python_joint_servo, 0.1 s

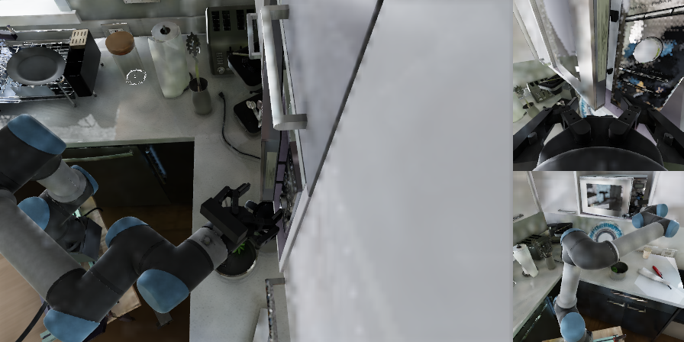R joints -220 -72 66 -97 -21 -77, 721 -133 557, 66 66 -35, 71 -71 0, 85. Camera 686 -410 1238, 3 45 -89, 100 -7 0
arm.servo_j([-3.844, -1.262, 1.160, -1.687, -0.363, -1.336])
arm.gripper.move(0.085)

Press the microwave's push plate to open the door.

arm.servo_j([-3.849, -1.274, 1.170, -1.670, -0.362, -1.349])
